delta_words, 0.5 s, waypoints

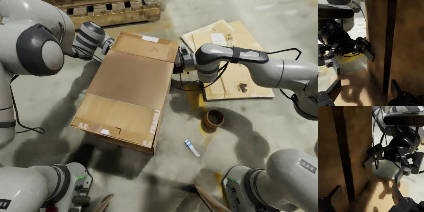R -36 610 472, -96 26 -8, -9 0 100, 88. L -96 612 488, 79 26 -55, -57 -1 -82, 88. Camera 709, 1 91 41, 100 -1 0

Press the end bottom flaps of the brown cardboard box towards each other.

R right 47 up 3 near 3 tipaway 0 close 1 L left 63 up 7 away 22 open 1
